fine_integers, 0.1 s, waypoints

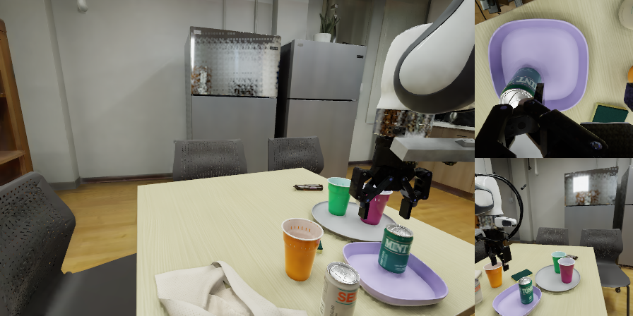R 364 -4 171, 0 -1 -100, 36 93 -1, 82. Camera 94 444 403, 88 -39 -26, -40 -92 3
36413,-364,17139,5767,30867,-182,8246

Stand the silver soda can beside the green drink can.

35312,3267,17967,5560,30912,-14,8213
